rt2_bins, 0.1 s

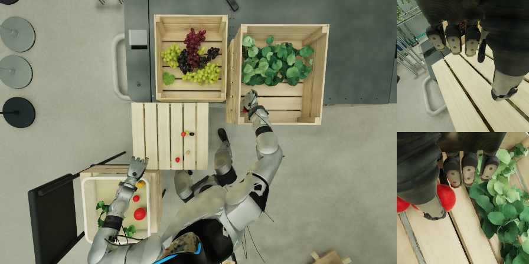R 160 -439 205, -28 -38 -88, 94 6 -33, 32, tips -20 71 141, -20 120 145, -20 81 88, -31 82 80, -48 89 77. L 213 188 253, -7 10 -99, 58 -80 -12, 54, tips 3 60 144, 2 129 144, 11 84 89, 24 88 82, 39 94 78. Camera 252 -172 987, -8 6 -99, -56 -83 0

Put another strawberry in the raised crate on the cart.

0 128 128 126 127 128 127 255 128 128 128 128 128 128 128 128 128 128 128 128 128 128 128 128 128 128 128 128 128 86 128 128 128 128 128 128 128 128 128 128 128 128 128 128 128
